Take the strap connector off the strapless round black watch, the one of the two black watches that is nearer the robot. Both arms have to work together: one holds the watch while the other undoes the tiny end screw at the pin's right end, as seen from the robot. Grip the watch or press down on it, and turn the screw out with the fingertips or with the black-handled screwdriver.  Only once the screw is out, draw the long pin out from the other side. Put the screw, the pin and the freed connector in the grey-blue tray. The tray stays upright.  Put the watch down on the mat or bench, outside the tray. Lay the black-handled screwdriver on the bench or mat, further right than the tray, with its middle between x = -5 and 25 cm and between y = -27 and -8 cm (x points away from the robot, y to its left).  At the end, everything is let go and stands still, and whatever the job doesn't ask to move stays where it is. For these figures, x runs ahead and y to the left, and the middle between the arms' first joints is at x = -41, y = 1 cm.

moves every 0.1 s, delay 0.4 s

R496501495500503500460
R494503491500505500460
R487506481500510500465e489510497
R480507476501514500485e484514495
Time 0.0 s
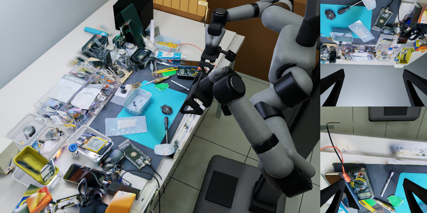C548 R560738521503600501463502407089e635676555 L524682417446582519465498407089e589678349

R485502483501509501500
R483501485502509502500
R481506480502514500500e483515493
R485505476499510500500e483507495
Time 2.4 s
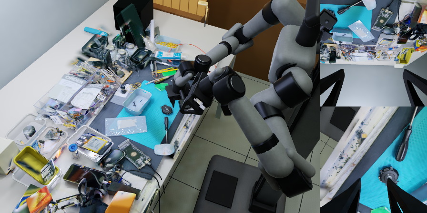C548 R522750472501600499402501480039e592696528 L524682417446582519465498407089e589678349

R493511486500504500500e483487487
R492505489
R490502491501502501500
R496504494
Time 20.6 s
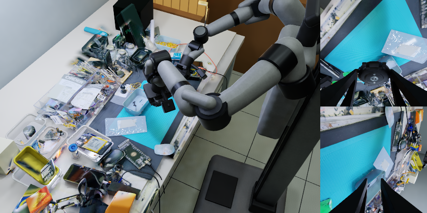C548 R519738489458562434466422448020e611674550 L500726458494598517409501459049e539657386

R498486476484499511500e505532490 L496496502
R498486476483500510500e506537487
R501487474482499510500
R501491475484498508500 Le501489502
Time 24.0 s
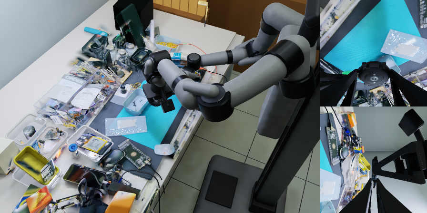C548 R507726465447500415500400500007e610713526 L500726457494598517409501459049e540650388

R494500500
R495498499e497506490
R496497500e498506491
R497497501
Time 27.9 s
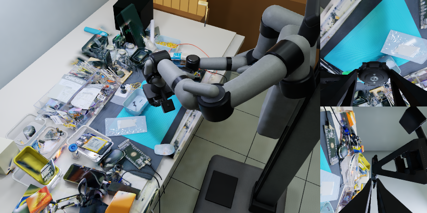C548 R505726465447499415500400501007e610720517 L500727457495598517409502459049e540650388

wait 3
R498499500
R496498500
R497498499
R497498499
R496500499
R495500499
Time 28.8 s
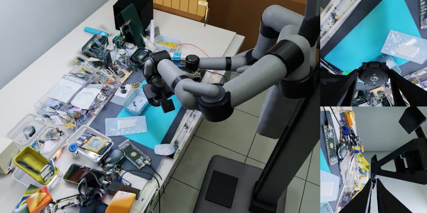C548 R505726464447499415500400501007e609720517 L500727457495598517409502459049e540650388

R496499499
R497499499
R497500499
R497500499
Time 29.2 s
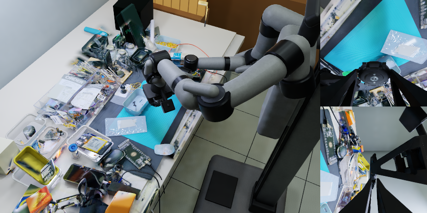C548 R503725464447499415500400501007e608719517 L500727457495598517409502459049e540650388

R497499499
R497499499e497502493
R497499499e496503493
R496498499
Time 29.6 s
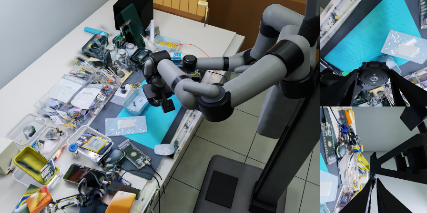C548 R502725464447499415500400501007e606719516 L500727457495598517409502459049e540650388

R500500500
R500500500
hold
hold
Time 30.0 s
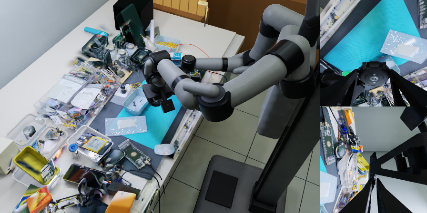C548 R501725463447499415501400501007e605719515 L500726457494598516409501459049e540649388

R499500500500500500493
R499500500500500500493
hold
hold
hold
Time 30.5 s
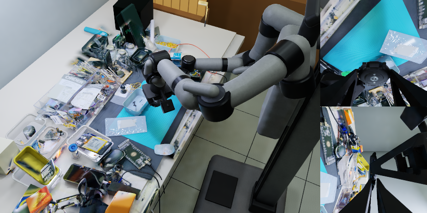C548 R501725463447499415500400501005e605719515 L499726457494598516409501459049e540649388

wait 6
R500500500508500503498
R500500500515500507498
R501501501519500509498
R501501501519500509498
R501502501519500508498
R502502501519500508498
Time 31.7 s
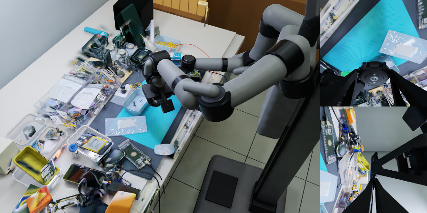C548 R501726463447502415503400495003e605719515 L499726457494598516409501458049e540649388

R502501501519500509498
R502501501519500509498
R502502501519500508498
R502501501519500508498
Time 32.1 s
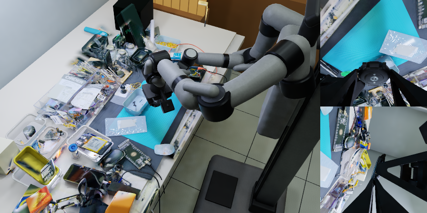C548 R501726463446518418515406470003e606718518 L499726457494598516409501458049e540649388

R502501500519499508498
R502501500519499508498
R503502501519500508498
R503502501519500509498
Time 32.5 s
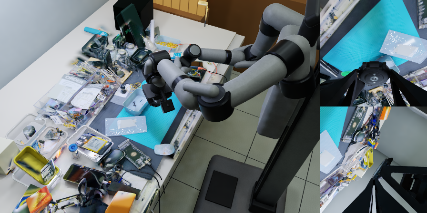C548 R501726463443530424524417450003e607717520 L499726457494598516409501459049e540649388

R503502500518499509498
R503501500518499508498
R504502501518500508498e499478522
R504502501519500508498e498473526
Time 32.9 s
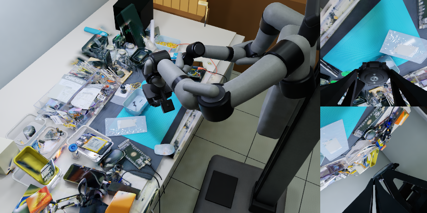C548 R501726463439542433533436430003e608714524 L499726457494598516409501459049e540649388

R504501502519499508498
R502500503519499509498
R502500502518500509498e495476516
R503500502518500508498e493470517
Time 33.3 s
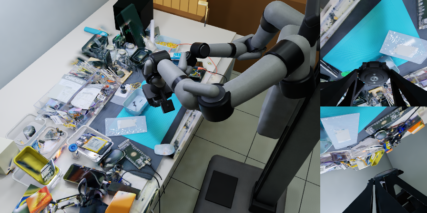C548 R501727464432550447540464416003e607709529 L500727456494599516409501458049e540649388

R503500503519499508498
R502499504518500509498
R504500504511500505498
R505500504504499501498
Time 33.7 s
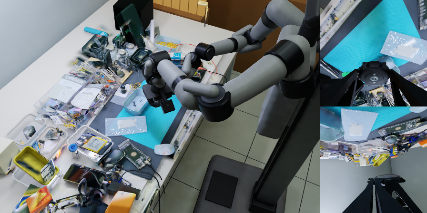C548 R502727464425554461542492410003e605700535 L500727456495599516409502459049e540650388

R506500503e499478509 L497500499
R507500502e498473510 L497500498
R506500502 L497500498
R505500503 L496500497
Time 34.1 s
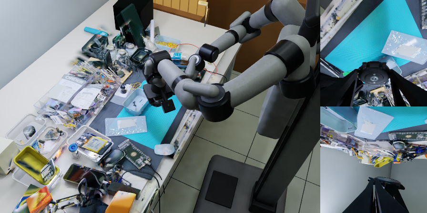C548 R502727465421553471542514410003e602688540 L500727457495599517409502459049e540650388

R506501503e500482505 L497500498
R507501503e499478506 L498500498
R504499507
R501499508 L498500498
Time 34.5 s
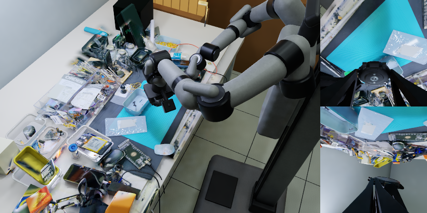C548 R504727466421554471543515411003e601682542 L501727458496598517409503459049e540650388

R501502507 L499500498
R501503505
R501502505
R501502505e501494502
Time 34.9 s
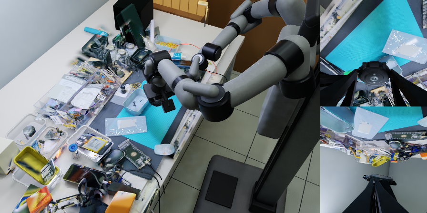C548 R506726464421553469544513411002e600677544 L501727457495598517409503459049e540650388

R501502505
R500501504
R499501504
R500502503
